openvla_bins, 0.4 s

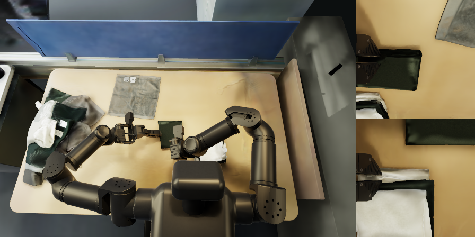R 95 205 1150, 38 30 88, 92 -23 -32, 9. L -113 93 1210, 71 15 69, 69 -34 -64, 9. Camera 1200, 0 -36 -93

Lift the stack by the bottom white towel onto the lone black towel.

130 124 119 128 126 129 0 136 161 115 130 140 123 0
